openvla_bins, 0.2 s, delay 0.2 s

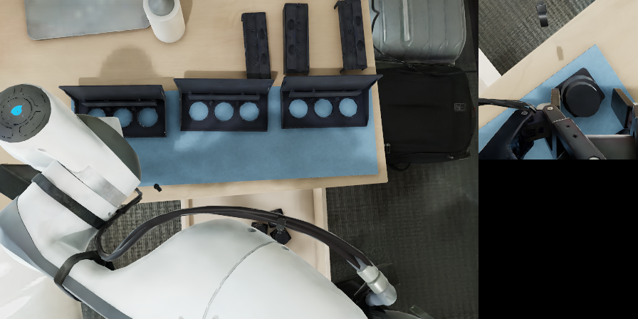R -284 19 756, -14 21 97, -84 -55 0, 57. Camera 793, 4 -7 -100

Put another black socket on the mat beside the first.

151 147 120 130 129 127 164
